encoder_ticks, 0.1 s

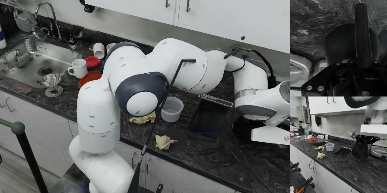R joints -18 5 -31 -121 35 133 -89, 458 -403 193, 41 10 -91, -29 96 -2, 20. Camera -344 -322 986, 65 33 -68, 46 -89 0
1844,2109,1701,676,2444,3559,1038,20

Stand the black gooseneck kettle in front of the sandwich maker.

1801,2148,1680,730,2477,3500,993,0
